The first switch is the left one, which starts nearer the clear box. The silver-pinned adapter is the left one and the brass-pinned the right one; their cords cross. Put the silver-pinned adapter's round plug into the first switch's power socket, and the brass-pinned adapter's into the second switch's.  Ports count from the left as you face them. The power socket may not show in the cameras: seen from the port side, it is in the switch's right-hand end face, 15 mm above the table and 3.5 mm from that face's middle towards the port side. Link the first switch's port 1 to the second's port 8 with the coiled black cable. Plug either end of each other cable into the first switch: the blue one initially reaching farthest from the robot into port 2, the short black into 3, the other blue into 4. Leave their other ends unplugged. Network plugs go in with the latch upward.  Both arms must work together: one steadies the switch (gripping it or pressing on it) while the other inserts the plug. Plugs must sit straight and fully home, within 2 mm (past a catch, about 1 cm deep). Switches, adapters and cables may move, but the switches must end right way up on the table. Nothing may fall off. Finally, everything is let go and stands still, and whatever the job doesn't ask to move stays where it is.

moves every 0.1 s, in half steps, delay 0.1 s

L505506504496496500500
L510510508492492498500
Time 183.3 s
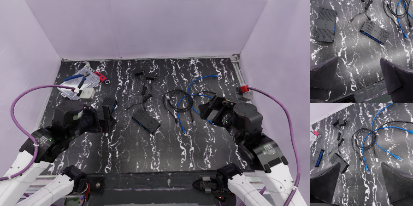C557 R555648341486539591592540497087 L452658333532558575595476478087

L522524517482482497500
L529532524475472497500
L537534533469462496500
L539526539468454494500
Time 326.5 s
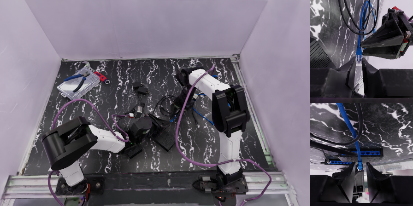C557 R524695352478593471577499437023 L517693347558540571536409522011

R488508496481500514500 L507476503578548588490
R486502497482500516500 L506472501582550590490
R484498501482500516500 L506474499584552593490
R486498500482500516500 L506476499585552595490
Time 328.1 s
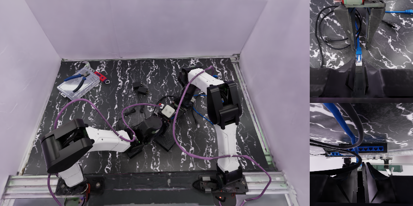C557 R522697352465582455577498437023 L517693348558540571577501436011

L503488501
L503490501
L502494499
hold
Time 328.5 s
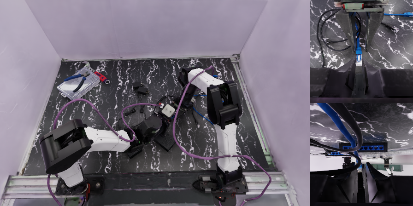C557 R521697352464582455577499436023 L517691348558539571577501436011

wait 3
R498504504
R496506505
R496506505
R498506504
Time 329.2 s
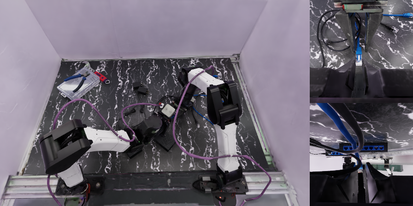C557 R521697352464582455577499436023 L517691348559538571577501436011

R499506503
R499504503
R498504501
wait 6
R501502502500500500477
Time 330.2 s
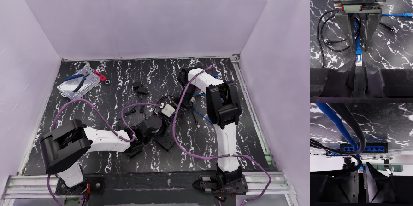C557 R521697353464582455577499436023 L517691348559538571577501436011

R501502502500500500477
R500502500500500500486
R502502499499498498490
R502502499500498500490
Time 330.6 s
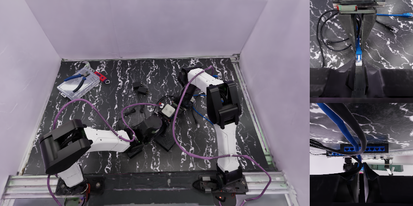C557 R521697353464582455577499436010 L517691348559538571577500436011

R502502499500498500490
R503500501
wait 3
L500500500500500500540
L500500500500500500540
L500500500500500500540
L500502500500500500540
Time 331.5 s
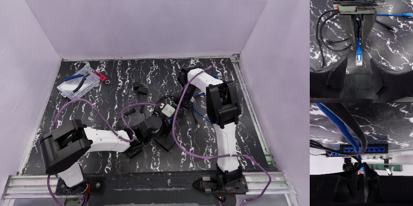C557 R521698353464582455578499437010 L517691348559538571577500436049

L500500500500500500536
L498502501500498500523
L500502500
hold
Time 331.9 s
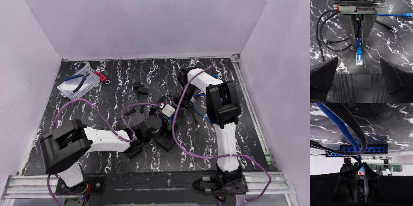C557 R521698353465582455578499437010 L517691348559538571577500436086

hold
hold
L493496497
L486492490
L476482477500502500500
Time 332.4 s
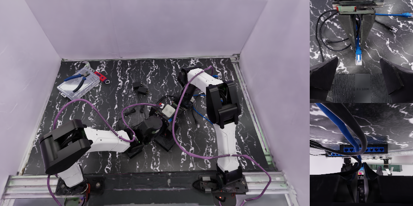C557 R521698353465582455578499437010 L517690348559538571577500436086

L463476464499506503500
L454490465496516509500
L457508468496528517500
L464532476493542523500
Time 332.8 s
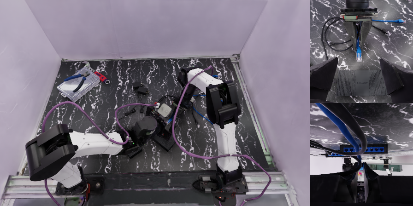C557 R521698353465582455578499437010 L515682344562533571575498434086

R499498498502502499490 L466550483493552530500
R501496497507504493490 L466556488494558532500
R503494498513506487490 L472552482496564531500
R507492496523510476491 L477546474496568528500
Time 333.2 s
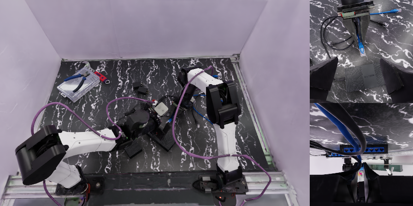C557 R522698353465582455577498436010 L511683345571539558562503422086

R508488495531512471490 L480536472495572527500
R508488495537514465491 L484528475495572522500
R510492496540516463490 L487518480496572519500
R510496501541518460491 L487520480496572519500
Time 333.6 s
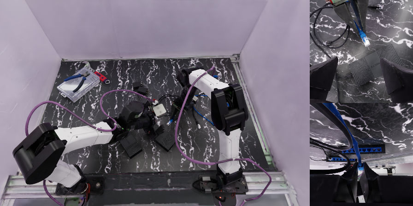C557 R523695351475591468574497433010 L507686344580547538539507408086

R514500503542520457491 L484532475493572523500
R514502508543520459490 L479546471490572525500
R517502508541520460490 L475550468487572525500
R516504511534518467490 L472548466486572523500
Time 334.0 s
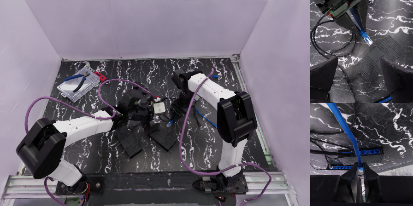C557 R524693349490599486569497428010 L506685346584553516512512401086

R515504512528516473490 L469544465485572521500
R513508513520512483490 L468542461485570521500
R512510511513508487490 L465540458482570521500
R508508509512504493490 L462540455481568522500
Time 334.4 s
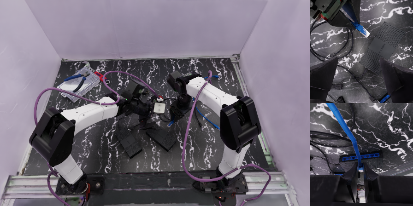C557 R525692349501600497565497424010 L505687347579561494482513402086

R505506508508502495490 L460538454478568521500
R503506508508502495490 L456536452477566519500
R501506506507500496490 L455532450476562518500
R502504503507500496490 L457528449474552514500
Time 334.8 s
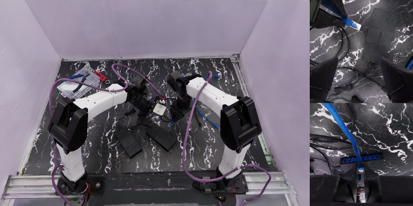C557 R525693350503600498564497423010 L503689348567569474454511412086

R502504503 L461522449472540513500
L465518451473526510500
L469514458475516506500
L473514465477508505500
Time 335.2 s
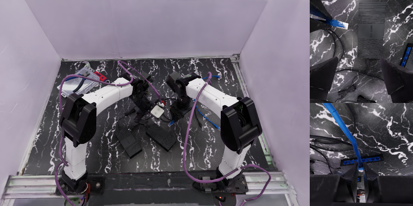C557 R526693350504600501564498423010 L501690346558571461438508422086

L479514471477504505500
L481514474479502504500
L485512476479500504500
L489506479482500502500
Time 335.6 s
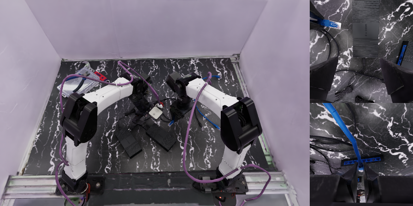C557 R526693350504600501564498423010 L499692345556571457436504423086

L494498480487500501500
L500494486493500500500
L503494493
L503496498
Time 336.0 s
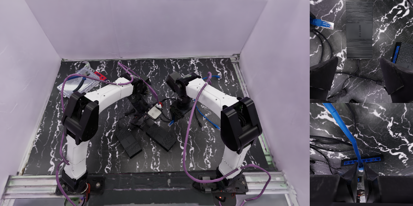C557 R526693350504600501564498423010 L497693343555569453436498423086

hold
hold
hold
R501510497 L504506500
R504522495 L508514497
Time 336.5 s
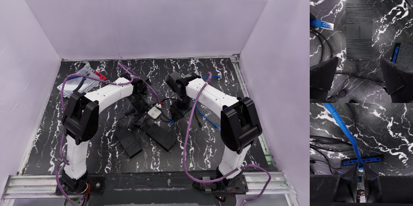C557 R526693350504600501564498423010 L497692342555568452436498423086

R503538493 L508530495
R502546496499498503491 L510544494500498500500
R499542503 L507552489
R495530508 L505544490
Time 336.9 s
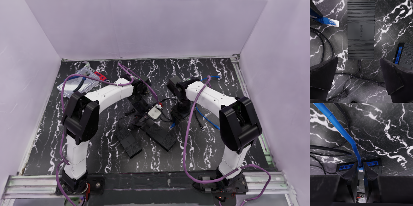C557 R527698348506600499564496423010 L498695343556568454437500423086

R494522509 L506542491
R493520507 L505540492
R493522504 L503544489
R494522501 L500544488495498503500
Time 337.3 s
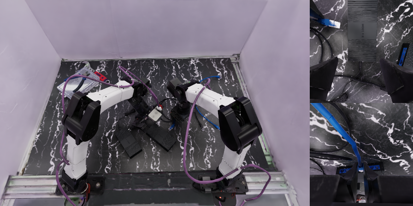C557 R527701349504600501564498423010 L499698343557569455437501422086

R493522500 L500544488
R494520499 L500536488
R493518497 L500534488
R491516496 L500534488
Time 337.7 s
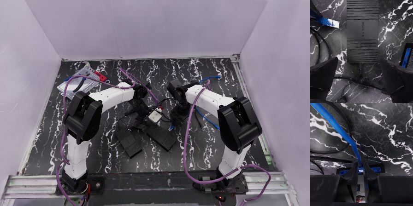C557 R527702349504600502564499423010 L499701343557568455437501422086

R491514496 L499532487495498503500
R492514495 L499528487495498503500
R495514496 L498526485495500503500
R495514496 L499522487495500503500
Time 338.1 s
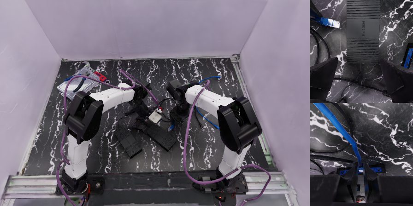C557 R526702349504600503564500423010 L499702343558568455437502422086

R495514496 L498522485496500505500
R497512495 L498522485496500505500
R498506497 L499520487496500505500
L499514491
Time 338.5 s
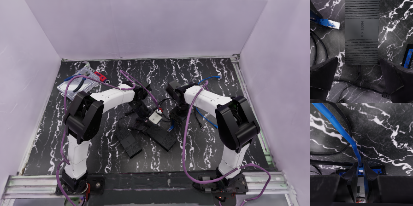C557 R526704348504600501565498424010 L499703342557568454437500422086

L499506498
hold
hold
hold
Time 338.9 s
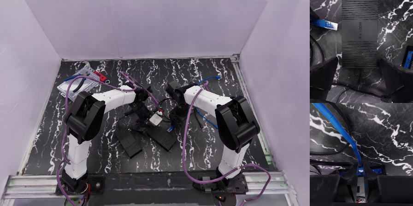C557 R526704348504600501565498424010 L499705341556568454437499422086

R499502498499504503491 L498498501500500500460
R498506497496506505491 L498498501500500500460
R498508497496506505491 L498500501500500500465
R496506498496506505491 L500498500500500500476
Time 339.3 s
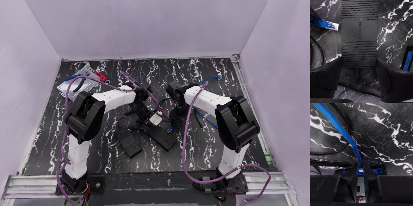C557 R525705348502600500564498423010 L499705341556568454437499422065

R497506499 L500500500500500500476
R498506497 L500500500500500500476
R500504496 L496506500499500503490
R500504496 L493512500500500504490
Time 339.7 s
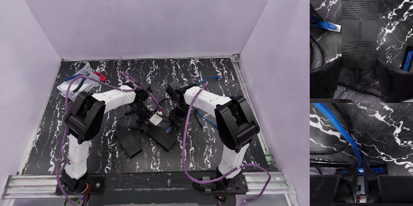C557 R524705347501600499563499422010 L499705341556568454437499422065

R500502496 L486522500501502509490
R498502497 L480530498501502513490
R497502495 L478534499501502516490
R497500495 L476540499502502518490
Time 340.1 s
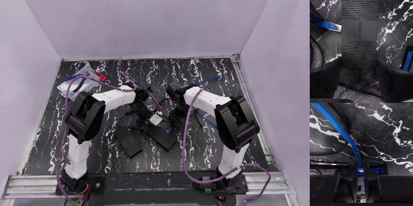C557 R524705347501600499562498422010 L499705341556568454437499422065

R497500495 L473546498500502519490
R499500494 L468550499501502521490
R499500494 L466556498500502523490
R499500494 L465558496501502525490
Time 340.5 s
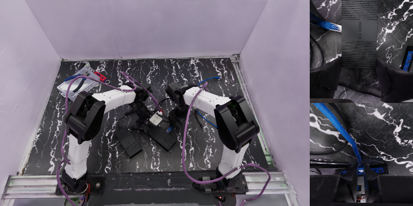C557 R524706347501600498562498422010 L499705341556568454437499422065

R497498495 L463562497500502526490
R497498495 L463562497500502526490
R498498497 L463562497500502526490
L465562496501502525490
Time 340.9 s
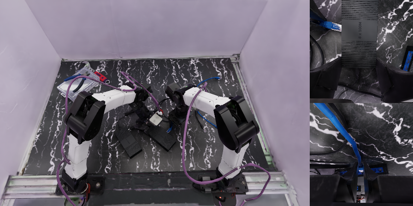C557 R524706346501600498562498422010 L499705341556568454437499422065

R498498497 L465562496501502525490
R498498497 L463562497500502526490
R498498497 L463562497500502526490
R498496497 L463562497501502525490
R498496497 L463560497501502525490
R498496497 L463560497501502525490
R499496498 L463562497500502526490
R501496497 L463562497500502526490
R501496497 L463562497500502526490
L463562497501502525490
L463562497501502525490
L463562497500502526490
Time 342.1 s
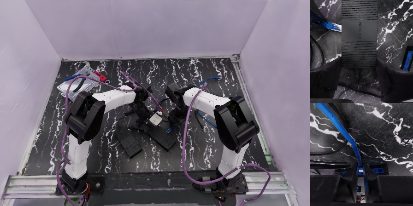C557 R524706346501600499562498421010 L499705341556568454437499422065

L463562497500502526490
L463562497500502526490
L463562497501502525490
L463562497500502526490
R502500499501498497491 L463562497501502525490
R502498499 L463562497500502526490
L463562497500502526490
R504498500 L463562497501502525490
R505498497 L463562497500502526490
R507498496 L463562497500502526490
R507496496 L463562497500502526490
R508498495 L463560497501502525490
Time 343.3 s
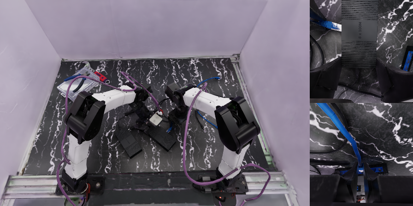C557 R524705346501600499562499422010 L499705341556568454437499422065

R508498497 L463562497501502525490
R509498499 L463562497500502526490
R509498499 L463562497500502526490
R509498499 L463562497500502526490
R509498499 L463560497501502525490
R509498499 L463562497501502525490
R507498500 L463562497500502526490
R507498500 L463562497500502526490
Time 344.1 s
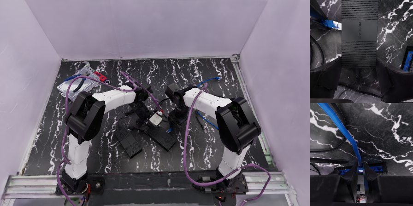C557 R524705345501600500562499422010 L499705341557568454437499422065

R507498500 L463562497500502526490
R506498499 L463562497501502525490
R506498499 L463562497500502526490
R506498499 L463562497500502526490
R506498499 L463562497501502525490
R504498500 L463562497501502525490
L463562497500502526490
L463562497501502528490
L463562497501502528490
R498504504501500502491 L461562498503502527490
R494510509500502507491 L462562500501502525490
R493510507500502507491 L462562500501502525490
R492510505 L463562502501502525490
R490510504 L463560502501502525490
R489510502 L463560502501502525490
R488510503498498508491 L464560503501502525490
R486512504496496509491 L464560503503500524490
R484514505492490514491 L464560503503500524490
R483518506489488516491 L465560505503500524490
R480520506485484521491 L465560505504500526490
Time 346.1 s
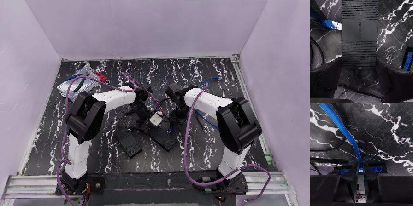C557 R524705345500600499564499423010 L499705341557568453437499422065

R476524508483482522491 L465560508504500526490
R474524504479480523491 L463560509504500526490
R473522503479478523491 L464560511506500525490
R473520498478480521491 L464560511506500525490
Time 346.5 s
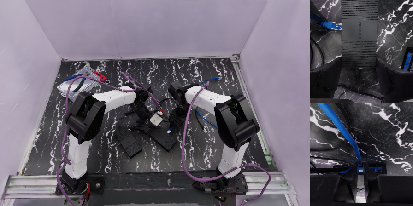C557 R523706346493599492570499429010 L499705341557567453437499422065

R473518495478482521491 L464560511506500525490
R476516496482488516491 L464560511506500525490
R479514497487494513491 L464560511506500525490
R481512496490498511491 L464560511506500525490
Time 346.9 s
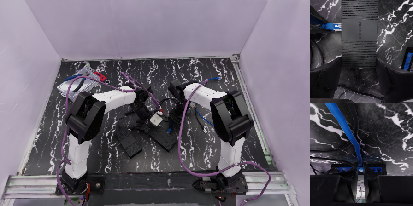C557 R522707346489598485576498435010 L499705341557567453437499422065

R482512494492500510491 L466560510506500525490
R482512494492500510491 L464560511506500525490
R482512494492500510491 L464560511506500525490
R483512496492500510491 L464560511506500525490
R485510498493500507491 L464560511506500525490
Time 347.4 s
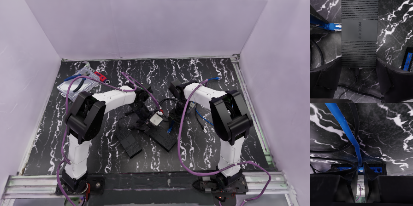C557 R522707346487598483576498435010 L499705341557567453437499422065

R487508501 L464560511506500525490
R488506500 L464560511506500525490
R488504500 L464560511506500525490
R488504500 L464560511506500525490
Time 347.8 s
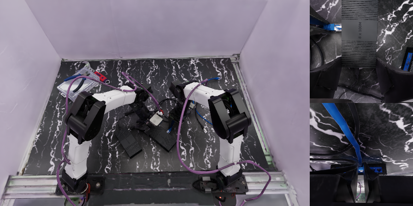C557 R522708346486597480576498435010 L499705341557568453437499422065

R489504502 L464560511506500525490
R481496481494502506491 L465560512506500525490
R475486459485500510491 L466560514506500525490
R468482445480498513491 L469558519507498522490
R461476430472498515491 L474558526510496520490
R458472418467498518491 L483554541517496515490
R456468412462500519491 L492550555521494511490
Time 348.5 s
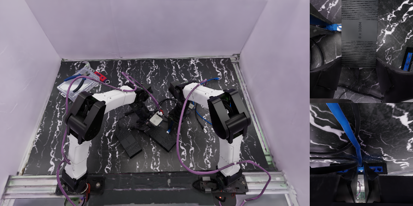C557 R521708344485597478577498436010 L499705340557567453437499423065

R460466417464500518491 L494550558522494510490
R461464418465500520491 L494550558522494510490
R457466423468500520491 L494550558522494510490
R454466427469500522491 L494552558522494510490
R458468425467500518491 L494550558522494510490
R463472422466500517491 L494550558522494510490
R467470417465500515491 L494552558522494510490
R469468413462500514491 L495550560522494510490
R467468417463500516491 L495552560522494510490
R463466422466500517491 L495552560524494508490
